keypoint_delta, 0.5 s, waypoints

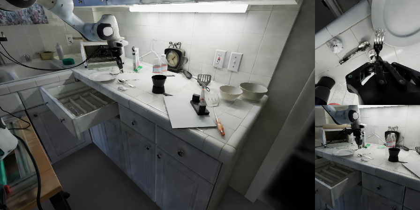R -250 349 1061, 13 99 4, -34 0 94, 6. Camera 419, 1 51 86, 100 -1 0

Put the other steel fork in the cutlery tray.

R293483522500500513497500498
